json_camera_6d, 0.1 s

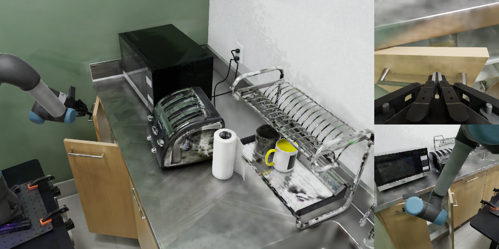R -526 -63 1878, 74 37 56, 21 67 -71, 1. Camera 1009, 0 -80 -60
{"arm": {"position": [-0.526, -0.063, 1.878], "rotation": [0.642, -0.645, -0.415, 0.209, 0.668, -0.715], "gripper": 0.001}}

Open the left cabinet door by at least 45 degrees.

{"arm": {"position": [-0.542, -0.065, 1.878], "rotation": [0.644, -0.619, -0.449, 0.175, 0.691, -0.701], "gripper": 0.000}}
